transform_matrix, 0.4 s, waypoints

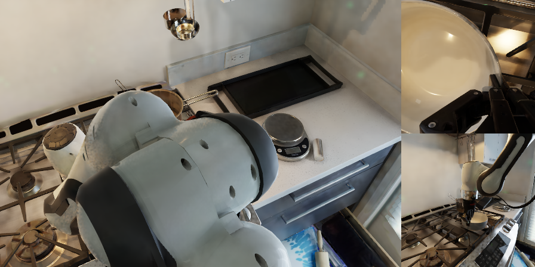R 455 325 106, 13 -3 -99, -58 81 -10, 5. Camera -48 67 955, 67 -1 -74, -2 -100 0
matrix: -0.804 -0.579 0.134 0.455 -0.587 0.809 -0.027 0.325 -0.093 -0.100 -0.991 0.106; gripper: 0.005

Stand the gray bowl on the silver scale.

matrix: -0.802 -0.583 0.129 0.465 -0.591 0.806 -0.029 0.303 -0.087 -0.099 -0.991 0.158; gripper: 0.000
